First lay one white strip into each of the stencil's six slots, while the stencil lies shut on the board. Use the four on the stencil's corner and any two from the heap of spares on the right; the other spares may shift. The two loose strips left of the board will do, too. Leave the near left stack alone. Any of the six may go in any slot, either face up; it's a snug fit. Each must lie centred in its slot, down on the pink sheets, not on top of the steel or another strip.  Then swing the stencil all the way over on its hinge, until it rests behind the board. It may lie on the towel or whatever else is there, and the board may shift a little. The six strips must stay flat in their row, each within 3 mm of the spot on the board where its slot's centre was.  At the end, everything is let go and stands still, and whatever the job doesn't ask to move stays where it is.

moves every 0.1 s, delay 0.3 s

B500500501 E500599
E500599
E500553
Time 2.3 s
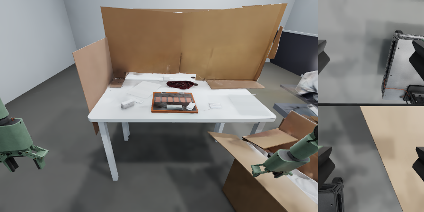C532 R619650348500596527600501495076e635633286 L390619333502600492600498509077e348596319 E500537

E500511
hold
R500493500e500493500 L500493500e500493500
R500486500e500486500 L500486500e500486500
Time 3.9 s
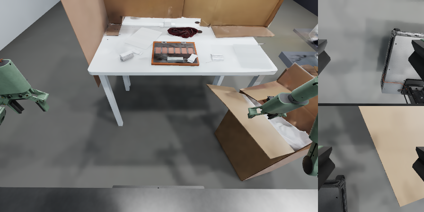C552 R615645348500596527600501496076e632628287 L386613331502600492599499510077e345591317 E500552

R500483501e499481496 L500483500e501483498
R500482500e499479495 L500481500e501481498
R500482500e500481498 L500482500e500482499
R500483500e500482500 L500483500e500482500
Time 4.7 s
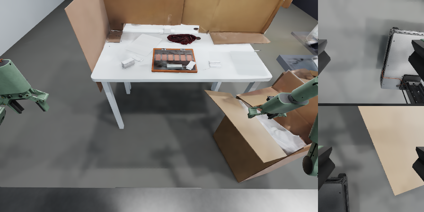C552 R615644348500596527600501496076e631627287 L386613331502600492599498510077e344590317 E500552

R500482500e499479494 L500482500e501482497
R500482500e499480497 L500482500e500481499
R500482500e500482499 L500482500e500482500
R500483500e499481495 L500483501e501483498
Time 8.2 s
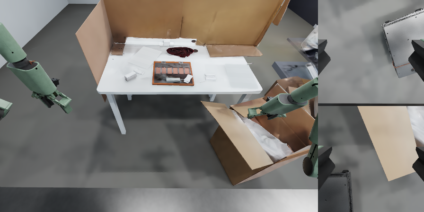C552 R615651349500596527600501495076e630634288 L409621338506600495591492459077e351589330 E500552

L544509496504530498500e518479516
L543510495504531498500e518477515
L540513493504531499500e519476515
L539515491504532499500e520475514
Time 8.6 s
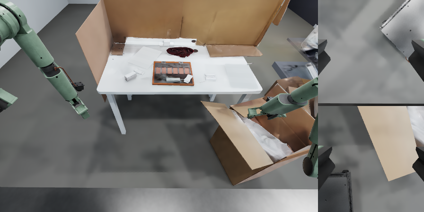C552 R615651349500596527600501495076e630634287 L431625337509600497560493420077e358580337 E500552

L535516491504532500500e521474513
L531518491503532500500e521474512
L528520490503532500500e520474511
L524521491503531500500e521473509
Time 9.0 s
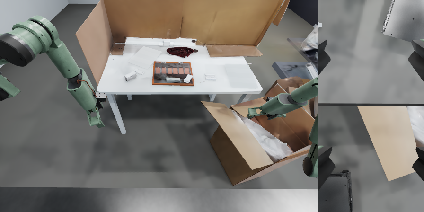C552 R615651349500596527600501495076e630634287 L446630334510600498520496402077e366571343 E500552

L520521492503531500500e520473508
L514523492503530501500e521473507
L511523494503529501500e521474506
L506524496502528502500e520474504
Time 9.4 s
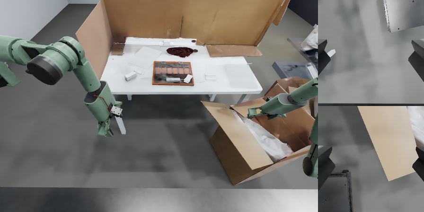C552 R615651349500596527600501495076e630634287 L458641329509600498465501406077e376559347 E500552

L501523498502526502500e519475503
L498522499502525502500e517476502
L497520501502524502500e517477501
L493519503502522502500e515478500
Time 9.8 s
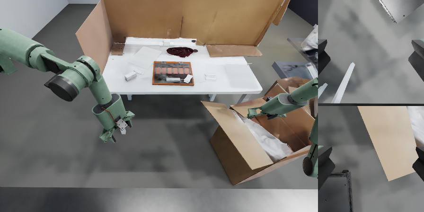C552 R615651349500596527600501495076e630634287 L461651327506600498428503430077e384548349 E500552

L491517505501521502500e513479499
L489516506501519502500e512480499
L490513506501517501500e511482498
L490511507501515501500e510484498
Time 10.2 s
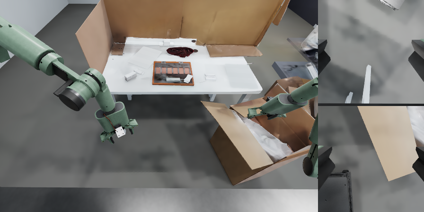C552 R615651349500596527600501495076e630634287 L459659328503600499408502461077e391539350 E500552

L490509507501513501500e509486498
L491507507501512501500e508488498
L492505506500509501500e507490498
L493504505500507501500e505492499
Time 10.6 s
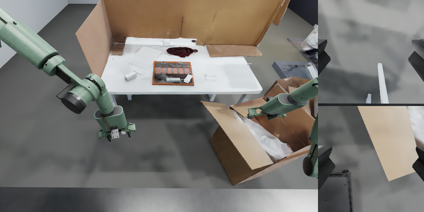C552 R615651349500596527600501495076e630634287 L455665331501600499401501483077e396532349 E500552

L495503503501505501500e504494499
L497501502500503500500e502497499
Le499498500
hold
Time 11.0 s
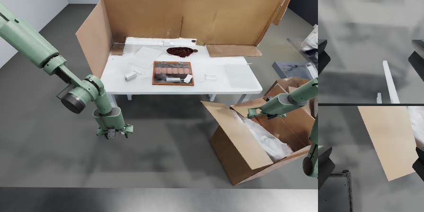C552 R615651349500596527600501495076e630634287 L452667333500600500400500494077e398529348 E500552

hold
hold
hold
R491502496499500500468 L500500500500500500467
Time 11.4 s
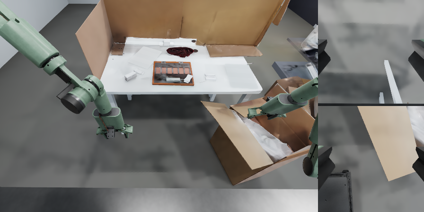C552 R615651349500596527600501495076e630634287 L452667333500600499400500496077e398528348 E500552

R483505492498501500468 L500500500500500500467
R467510486495502500477 L500500500500500500474
R454515481493502500500 L500500500500500500494
R448516479493501500506e470506502 L500500500500500500506
R446516477493502500500e469505501 Le494507501
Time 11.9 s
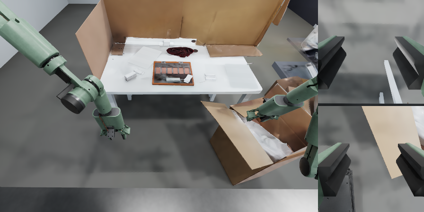C552 R608654346501597523600501492039e625635288 L452667333500600499400500496037e398528348 E500552

R446517477492502500500 Le493508502
R445517477492501501500
R447516478493501501500
R449516478493502500500
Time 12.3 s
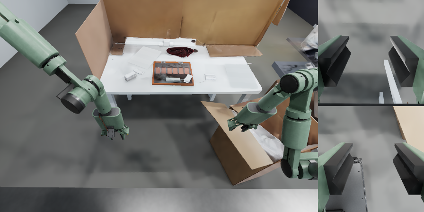C552 R587660338501599514599500490043e613638289 L451667333500600499400500496042e397529348 E500552

R462511484495501500500
R475506490497500500500 Le493508501
R488503495 Le493508501
R497501499e502499502
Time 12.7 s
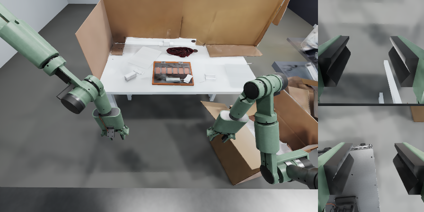C552 R563668328500600502599500487043e596640286 L451667333500600499400500496042e397530349 E500552

Re504499503
hold
hold
B505499500
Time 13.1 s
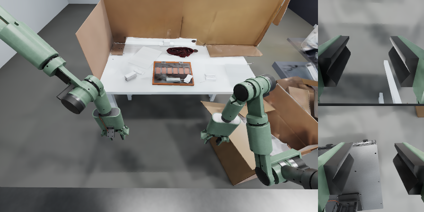C552 R561669327501600501599500486043e592640285 L451667333500600499400500496042e396532349 E500552

B510498500
B515498500
B518497500
B520497500
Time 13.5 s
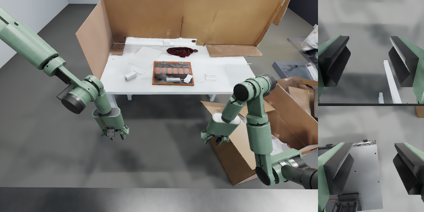C552 R561669327501600501599499486043e593640286 L451667333500600499400500496042e395532350 E500552

B520496500
B520496500
B520496500
B520496500
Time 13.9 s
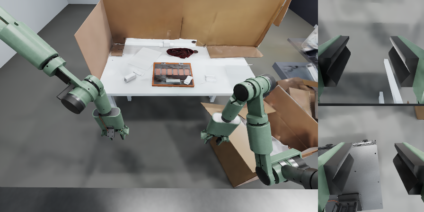C551 R560662329501600501599499486043e592633287 L451660335500600499400500496042e395525351 E500552

B520496500
B520496500
B520496500
B520497500
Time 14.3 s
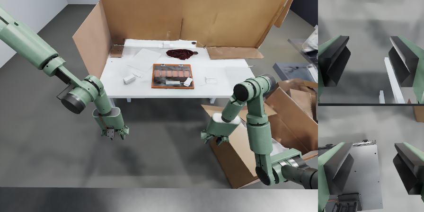C552 R563664328501600501599500487043e595635287 L453663333500600499400500495042e397527348 E500552

B520497500
B519497500
B519496500
B519496500
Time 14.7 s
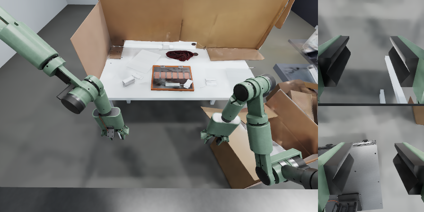C552 R560664328501600501599500488043e593635287 L451663332500600499400500494042e394528347 E500552

B520496500
B520496500
B520496500
B520496500
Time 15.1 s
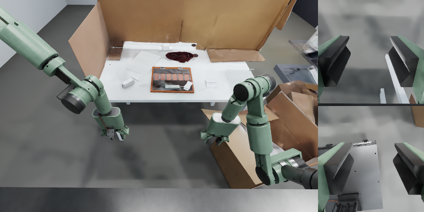C552 R562660326501600501599500487043e595631285 L453658331500600499400500496042e397523347 E500552

B520496500
B520496500
B520496500
B520497500
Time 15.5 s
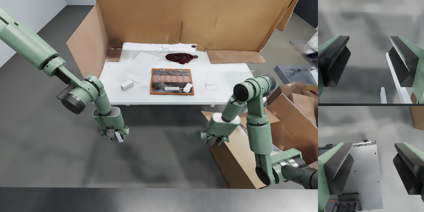C552 R563665327501600501599500487043e595636285 L453664332500600499400500496042e397528348 E500552

B520497500
B520497500
B520496500
B520496500
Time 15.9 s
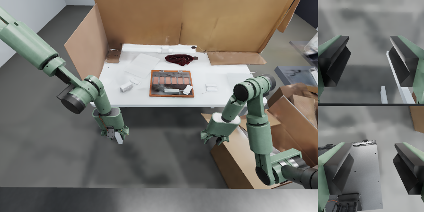C552 R562666328501600501599500487043e595638287 L453665333500600499400500496042e397530349 E500552

B520496500
B520496500
B520496500
B520496500
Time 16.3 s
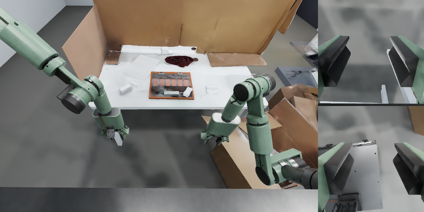C552 R561665326501600501599500488043e593636285 L452664331500600499400500495042e395529346 E500552

B520496500
B520496500
B520496500
B520497500
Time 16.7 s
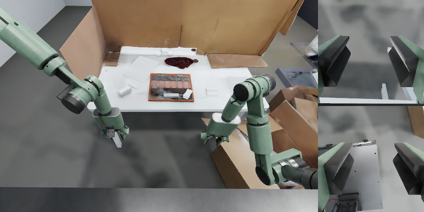C552 R560666325501600501599500487043e592637283 L451664330500600499400500495042e394529345 E500552

B520497500
B520497501
B520496501
B520496500
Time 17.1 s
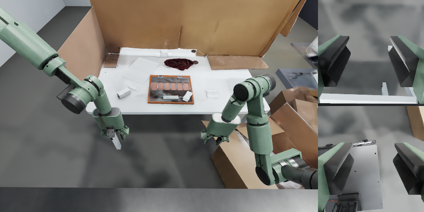C552 R564665329501600501599500486043e596636287 L455664335500600499400500496042e398528351 E500552

B519496500
B519496500
B519496500
B520496500
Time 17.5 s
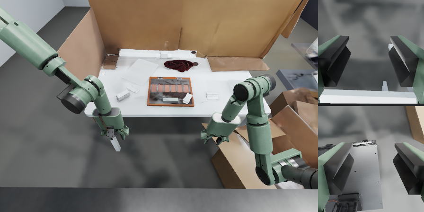C552 R563663326501600501599500487043e595634285 L453661332500600499400500496042e397526348 E500552

B520496500
B520496500
B520496500
B520496500
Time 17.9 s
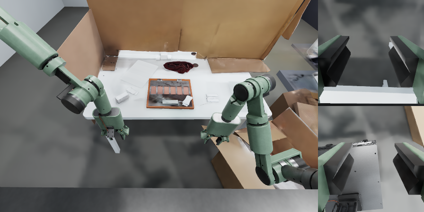C551 R562663327501600501599500487043e595634286 L453662332500600499400500495042e396526348 E500552

B520497500
B520497500
B520497500
B520496500
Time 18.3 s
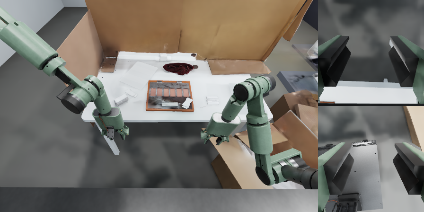C552 R562664325501600501599500487043e594636284 L452663331500600499400500496042e396528347 E500552

B520496500
B520496500
B520496500
B520496500
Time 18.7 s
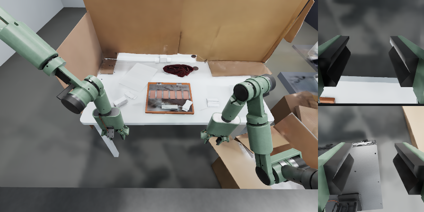C552 R561665324501600501599500487043e593636283 L451663329500600499400500496042e395528345 E500552

B520496500
B520496500
B520496500
B520496500
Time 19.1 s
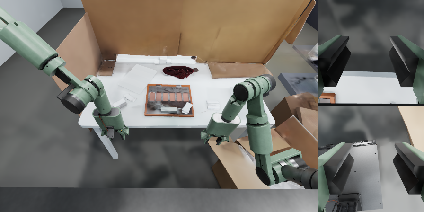C552 R562666327501600501599500487043e594637286 L452665332500600499400500495042e396530348 E500552

B520496500
B520497500
B520497500
B520497500
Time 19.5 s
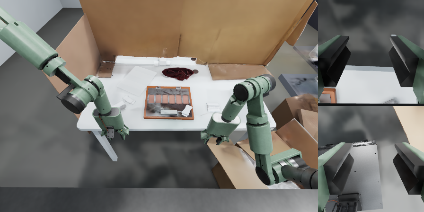C551 R560662328501600501599500487043e593633287 L451661332500600499400500495042e394525348 E500552

B520496500
B520496500
B519496500
B519496500
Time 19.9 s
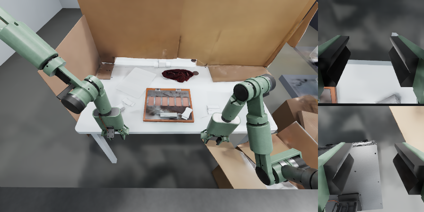C552 R563664327501600501599500488043e595636286 L453663332500600499400500495042e397528347 E500552

B519496500
B520496500
B520496500
B520496500
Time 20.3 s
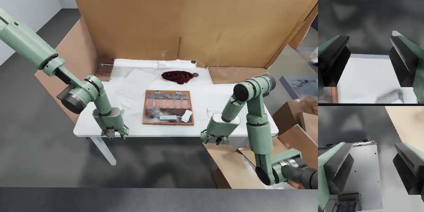C552 R562667325501600501599500487043e594638283 L452665329500600499400500495042e396530345 E500552

B520496500
B520496500
B520497500
B520497500
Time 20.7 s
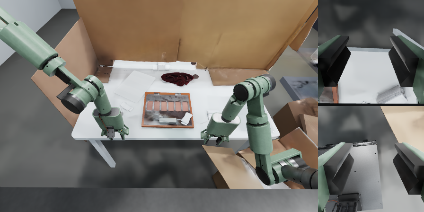C552 R561666326501600501599500488043e594637285 L452664330500600499400500495042e395529346 E500552

B520497500
B520496500
B520496500
B520496500
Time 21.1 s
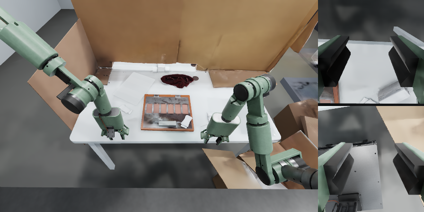C552 R562668323501600501599500488043e595640282 L453667327500600499400500495042e396532343 E500552

B520496500
B520496500
B520496500
B520496500
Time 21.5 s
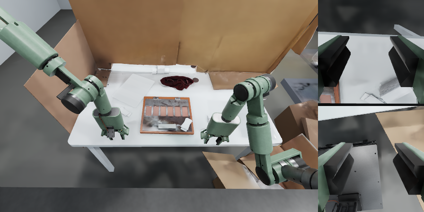C552 R560662330501600501599500487043e592633288 L451660336500600499400500496042e395525352 E500552

B520496500
B520496500
B520496500
B520497500
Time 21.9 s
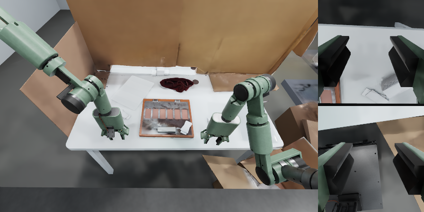C552 R563668328501600501599500487043e595639286 L453667333500600499400500495042e397531349 E500552

B520497500
B520497500
B520496500
B520496500
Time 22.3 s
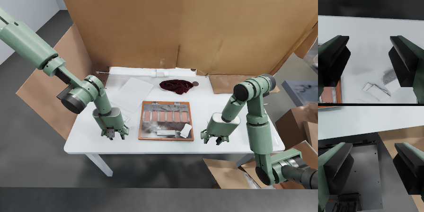C552 R561663331501600501599500487043e594634289 L452661335500600499400500495042e396526351 E500552

B519496500
B519496500
B519496500
B520496500
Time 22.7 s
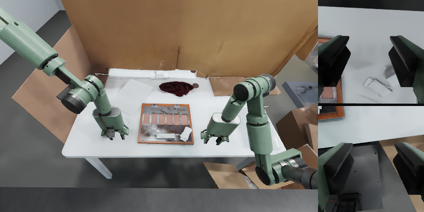C551 R563664327501600501599500487043e596635286 L454662332500600499400500495042e398527347 E500552

B520496500
B520496500
B520496500
B520496500
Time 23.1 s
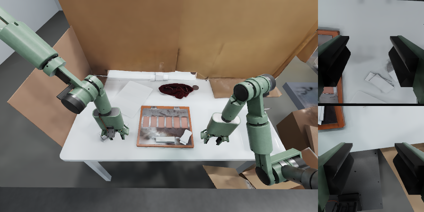C552 R557669328501600501599500486043e589640286 L448667334500600499400500497042e392532350 E500552

B520497500
B520497500
B520497500
B520496500
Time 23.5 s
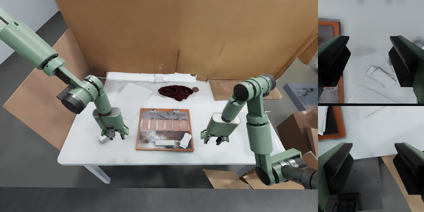C552 R561665326501600501599500486043e593636285 L452663332500600499400500496042e396528349 E500552

B520496500
B520496500
B520496500
B520496500
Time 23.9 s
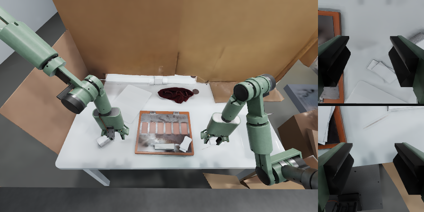C552 R561665327501600501599500487043e593636286 L452663333500600499400500495042e396528348 E500552

B520496500
B520496500
B520496500
B520496500
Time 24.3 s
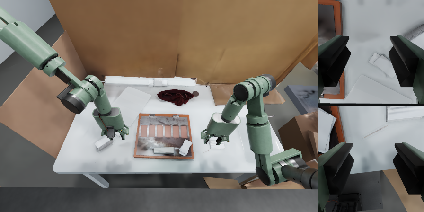C552 R562667326501600501599500486043e594638285 L452666332500600499400500496042e396530348 E500552

B520496500
B520497500
B520497500
B520497500
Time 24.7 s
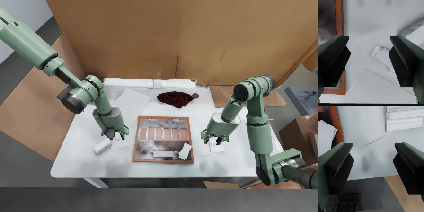C552 R562666326501600501599500486043e594637285 L452665332500600499400500496042e396529348 E500552

B520496500
B519496500
B519496500
B519496500
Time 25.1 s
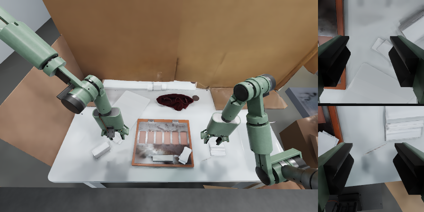C551 R564663329501600501599500487043e596634287 L455661333500600499400500495042e398526349 E500552

B520496500
B520496500
B520496500
B520496500
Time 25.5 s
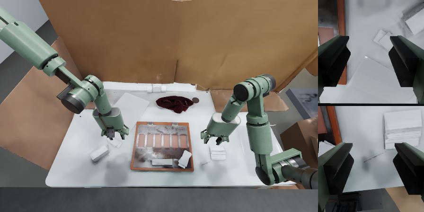C551 R560664327501600501599500487043e592635285 L451662331500600499400500495042e394527347 E500552

B520496500
B520496500
B520497500
B520497500
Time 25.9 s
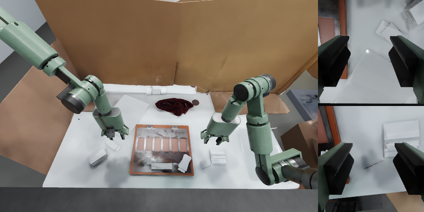C552 R567665330501600501599500488043e600637289 L458664334500600499400500494042e401529350 E500552

B520497500
B520496500
B520496500
B515497500
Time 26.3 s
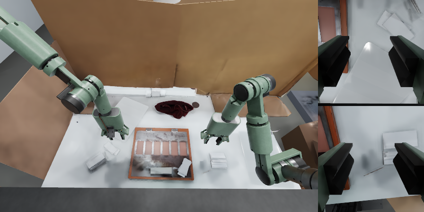C551 R561663329501600501599500487043e594634288 L452661334500600499400500495042e395526350 E500552

B510498500
B505498500
hold
hold
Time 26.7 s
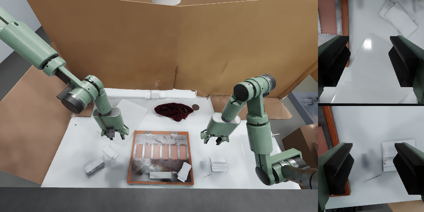C551 R562663328501600501599499487043e595634287 L453661333500600499400500495042e396526349 E500552

hold
R493503494499503500500 L495507498500492500500
R486506488499506500500 L489515496500485501500
R475512479500510500500 L480527494500474501500
R466518471500513500500 L473537491499464501500
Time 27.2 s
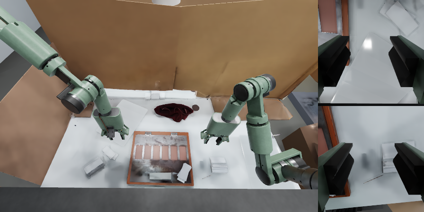C551 R562663328501600501599499486043e593634285 L453662333500600500400500493042e396527349 E500552

R462519467500514500500 L471540490499464502500
R461519466500515501500e483504466 L471539488499464502500e467550495
R463518468499514501500e488502472 L480534492499475501500e473543494
R465518470499512500500 L487531493499485500500
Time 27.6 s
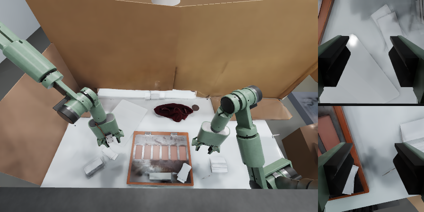C551 R548670317501600501594500467043e585636273 L442676330498600499417498444042e387541349 E500552

R476519479500509500500 L494521496499492500500
R487520487500505500500e507503491 L498513498
R495516494e515503505 L500506500
R499510498
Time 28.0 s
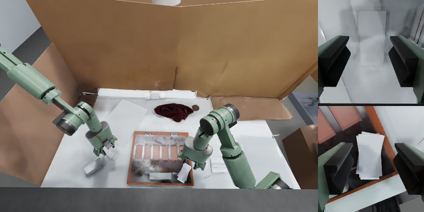C551 R533678305500600500586500450043e579637262 L435689327497600497436496423042e380555347 E500552

R500505500 Le497505498
Le496505498
hold
hold
